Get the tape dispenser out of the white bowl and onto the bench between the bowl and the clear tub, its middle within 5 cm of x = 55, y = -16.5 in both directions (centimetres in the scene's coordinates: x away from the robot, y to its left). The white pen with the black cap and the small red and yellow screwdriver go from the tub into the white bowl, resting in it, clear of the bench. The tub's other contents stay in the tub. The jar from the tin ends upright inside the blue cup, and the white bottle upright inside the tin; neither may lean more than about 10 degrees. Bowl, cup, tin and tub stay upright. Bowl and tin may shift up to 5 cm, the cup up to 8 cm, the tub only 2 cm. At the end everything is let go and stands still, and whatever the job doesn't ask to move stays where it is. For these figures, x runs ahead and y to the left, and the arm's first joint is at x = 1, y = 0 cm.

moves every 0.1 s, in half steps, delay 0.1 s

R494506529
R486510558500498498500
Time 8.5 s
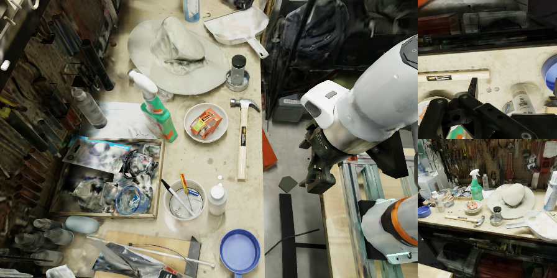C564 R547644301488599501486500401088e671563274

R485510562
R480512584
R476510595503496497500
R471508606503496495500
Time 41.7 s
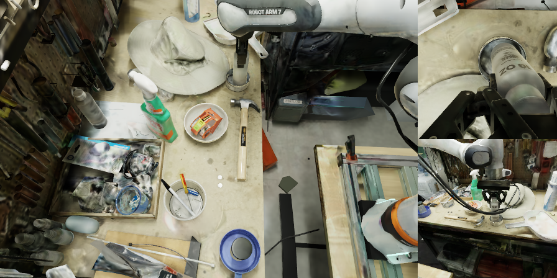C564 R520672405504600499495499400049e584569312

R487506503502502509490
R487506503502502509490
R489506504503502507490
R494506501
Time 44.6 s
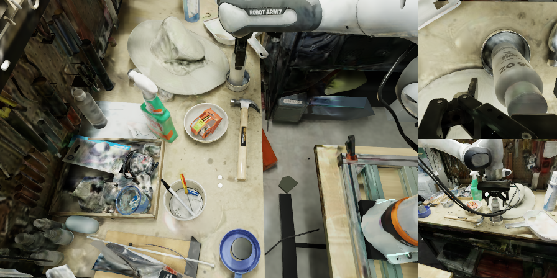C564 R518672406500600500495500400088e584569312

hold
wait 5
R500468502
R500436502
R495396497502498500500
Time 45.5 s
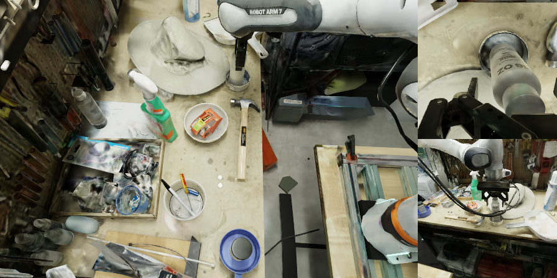C564 R518672405500600499494499400088e585569312

R491364492502494500500
R482380470502482498500
R474410448505470497500
R476448448505470495500
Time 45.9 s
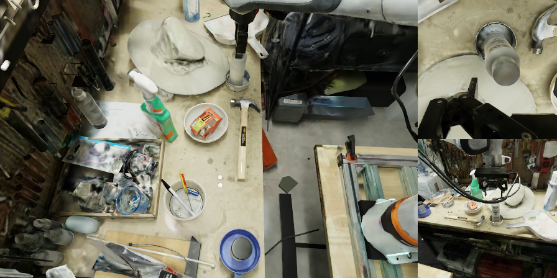C564 R516655402497600498499498400088e588565309

R470486438506466493500
R469512432506462493500
R478520438506466493500
R475524433507464495500
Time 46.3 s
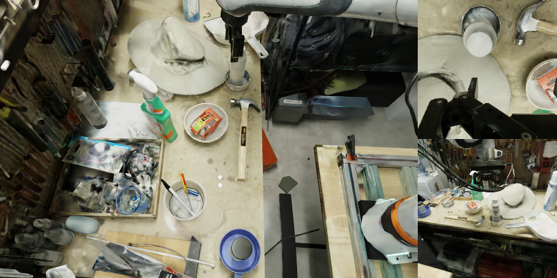C564 R510652392498600497516497401088e589563306

R471522433509462498500
R474518441508466500500
R470518438508464500494
R469520436510462500494
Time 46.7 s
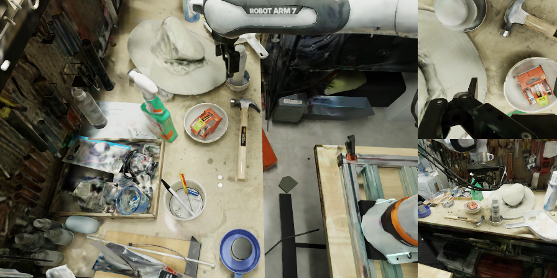C564 R505656381500600496533496406088e589562303

R473518445510464502495
R470520440510464502500
R469520436510462502500
R471518445510466502500
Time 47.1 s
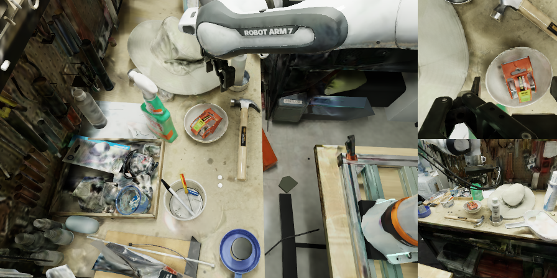C564 R499659371501600495549496413082e589562301

R470522440510462502500
R469526444510462502500
R472526449510464502500
R479534465510474502500
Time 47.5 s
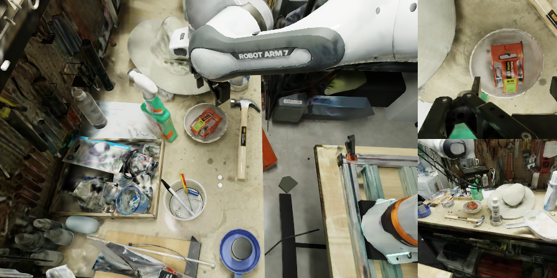C564 R494663361501600495564496423082e588561299

R486536481510484502500
R491536494510490502500
R493534503510492502500
R493532505510494502500
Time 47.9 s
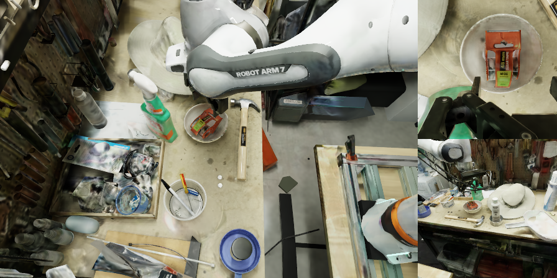C564 R493668356501600495570496429082e587562298

R491528504510494502500
R489526504510496502500
R487524503510496502500
R487524503510496502500
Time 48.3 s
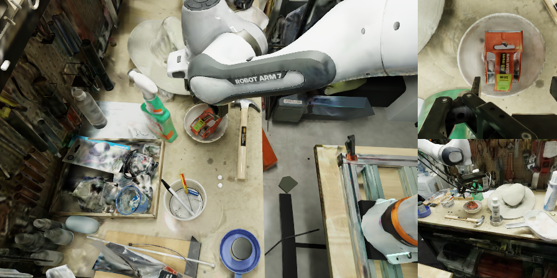C564 R493672355501600496571497430082e587562298

R489520504508496502500
R489514506508496502500
R490508508508496502500
R490506508510496502500
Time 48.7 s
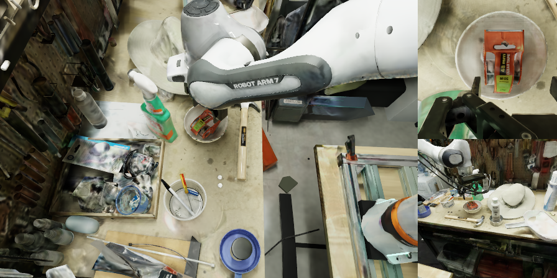C564 R492674354501600496572496430082e586563298

R488504508510498502500
R490504508510498502500
R492504507508498502500
R495504503
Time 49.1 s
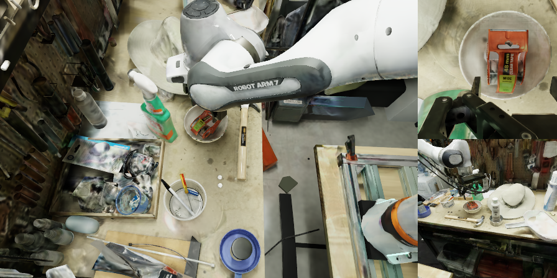C564 R491674355500600498573499431082e586563298

hold
hold
hold
hold
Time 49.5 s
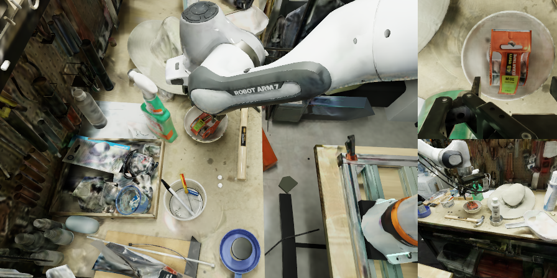C564 R491674355500600500573500432082e586563298

hold
R502526498498502500500
R503554497498504500500
R503580497
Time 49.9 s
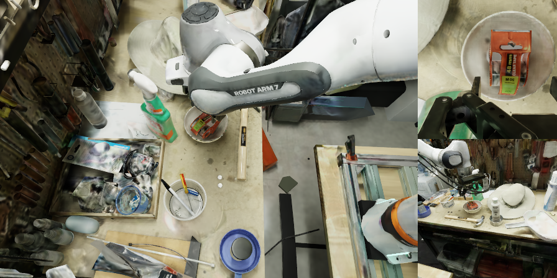C564 R491676355500600500572500431082e585563298

R501596496
R498592498
R497582497
R494562499
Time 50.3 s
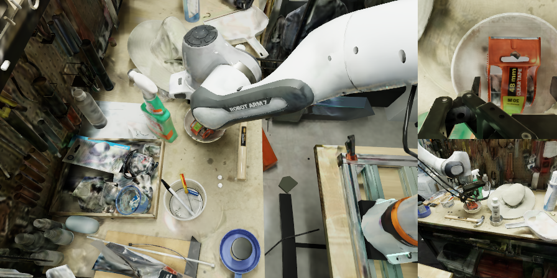C564 R492689355501600502572500431082e581566299

R494544499495504503500
R494524499495504503500
R495510497495504505500
R495502497495504505460
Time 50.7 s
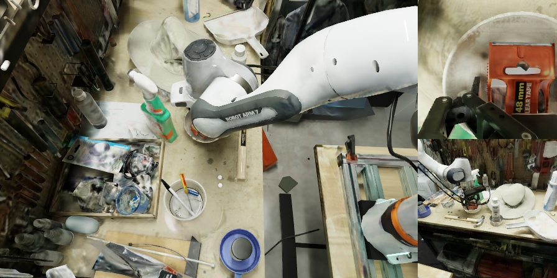C564 R492696355502600502572500431082e578569300

R495498497493504505460
R497498495493504503460
R497498495493504503460
R497498497495502503460
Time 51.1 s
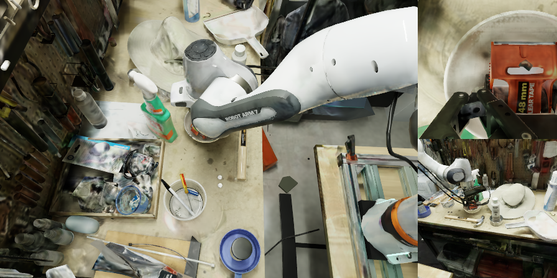C564 R492696355501600502571501430058e577569300

R498498498496500501460
R498500498498498502460
hold
hold
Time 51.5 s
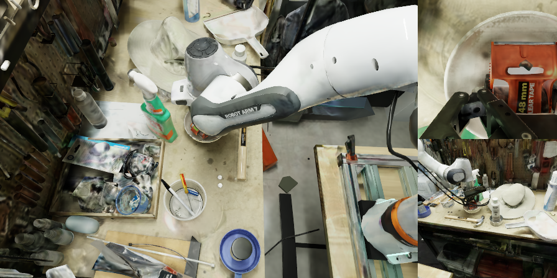C564 R492696355500600500570500429058e578569301

hold
hold
R498474498
R498450498
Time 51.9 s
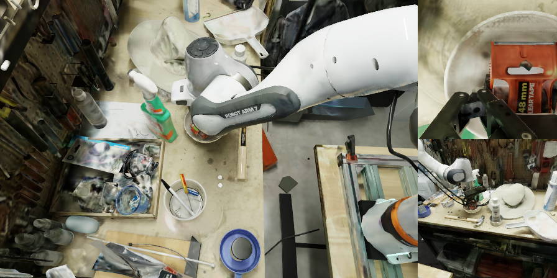C564 R491696355500600500571500430058e578569301

R500410498
R504376501
R508396502
R511428504
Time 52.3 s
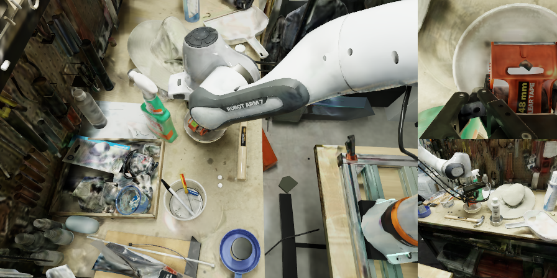C564 R490686354498600499571501430058e581566300

R517466508501502494490
R516492510504502493490
R516500512504502493490
R516500512504502493490
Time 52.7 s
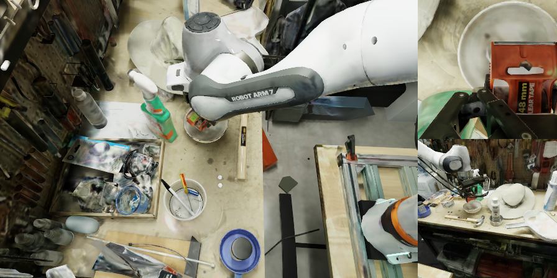C564 R490680353497600498572501430058e584564298

R514498513504502493490
R508498512503502495490
R503496507
R497496503
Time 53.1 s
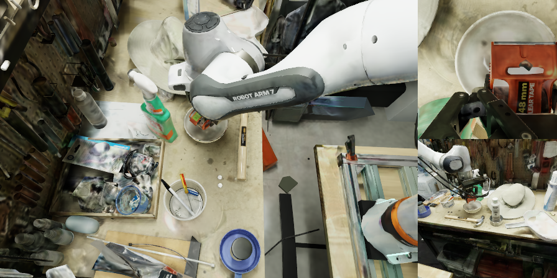C564 R492680355500600499571499430058e584564299

R494496501
R494498499
R496500499
hold
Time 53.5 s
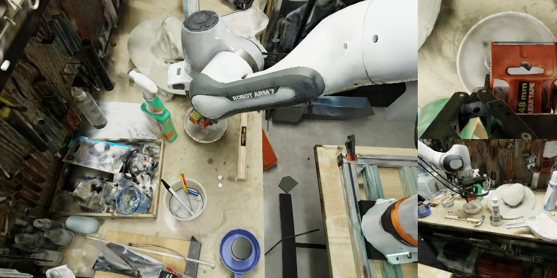C564 R492679355500600500571500430058e584564299

hold
hold
hold
hold
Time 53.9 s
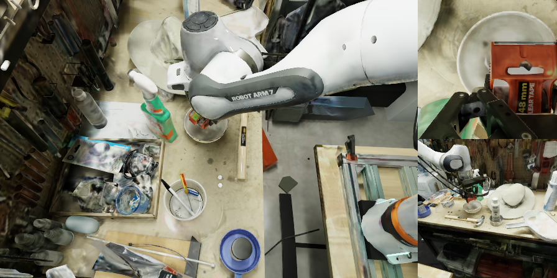C564 R491680355501600500571499430058e584564298

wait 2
R498494469500502500490
R496490440500506500490
R497486426500506500490
R501482408500508500490
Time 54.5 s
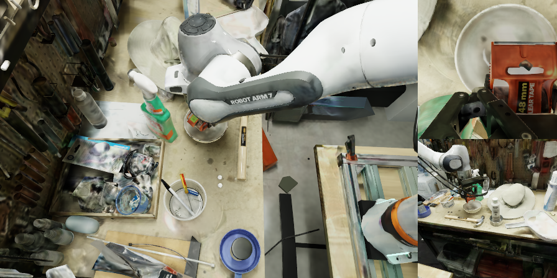C564 R490680352501600500570499429058e584564297

R511478400500510502490
R516476395500512502490
R520478414500510502490
R520492416500510502490
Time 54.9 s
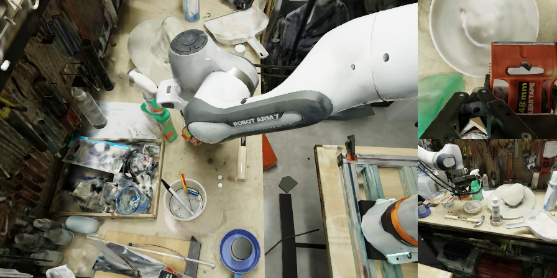C564 R487678339501600500566499425058e585562293

R520508414500512502490
R517520410500514502490
R515546430501510504490
R512562453501506506490
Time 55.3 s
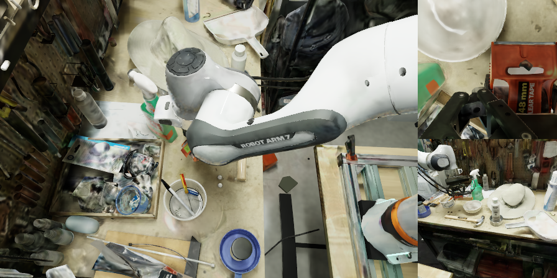C564 R488679327503600499562498421058e587560291

R513568478501504506490
R510568492501504504490
R505556495501504506490
R501546494501502506490
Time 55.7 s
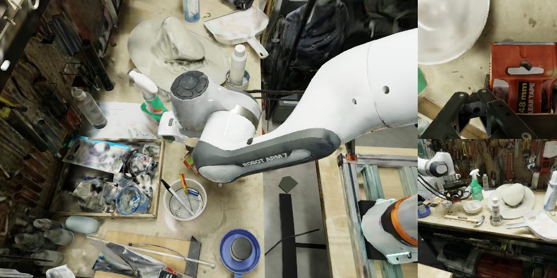C564 R489689323503600500560498420058e584562290

R500536492501502506490
R500530492499502506490
R500526492499502506490
R502526492499502506490
